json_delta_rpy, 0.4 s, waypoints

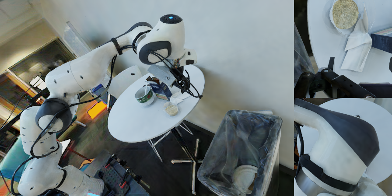R 643 -298 122, 2 41 -91, 23 88 41, 87. Camera 239 -762 519, 39 77 -50, 60 -63 -50

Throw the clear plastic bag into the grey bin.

{"arm": {"position": {"x": 29.1, "y": 27.5, "z": -46.0}, "rotation": {"roll": -6.5, "pitch": 9.9, "yaw": -17.9}}}
